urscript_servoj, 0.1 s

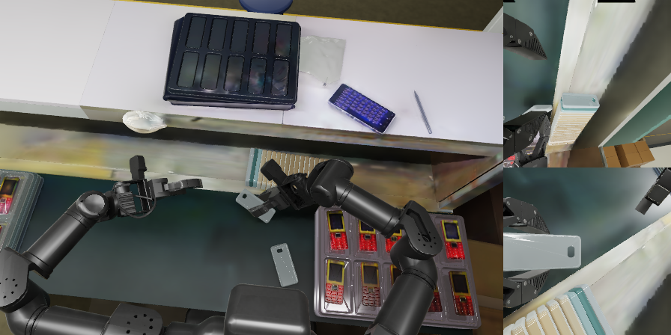R joints -80 -35 85 -93 -91 57 9, 443 32 69, -3 56 -83, 86 -41 -31, 60. L joints -63 86 -73 -107 142 39 12, 462 245 137, 40 -63 -66, 6 -71 71, 84. Camera 59 33 1245, 41 2 -91, 10 -99 2
servoj([-1.4006, -0.6023, 1.4900, -1.6264, -1.5816, 0.9911, 0.1611]) # right
rq_move(113) # right
servoj([-1.1073, 1.4973, -1.2685, -1.8708, 2.4744, 0.6766, 0.2137]) # left
rq_move(57) # left

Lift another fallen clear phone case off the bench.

servoj([-1.3330, -0.5776, 1.4184, -1.5492, -1.7964, 0.9641, -0.0248]) # right
rq_move(149) # right
rq_move(54) # left
